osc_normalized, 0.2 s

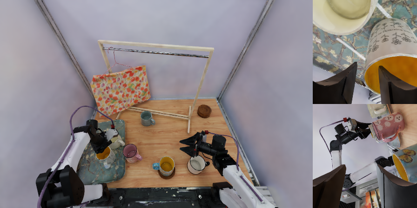R 223 -131 201, 48 84 -24, -38 -5 -93, 51. L 246 362 114, 17 -10 -98, -80 -60 -7, 36. Camera -55 1 873, 66 1 -75, -1 -100 -3

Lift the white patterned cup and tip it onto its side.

[0.000, 0.000, 0.000, 0.000, 0.000, 0.000, -0.20, 0.003, -0.001, 0.000, -0.002, -0.006, -0.007, 0.30]
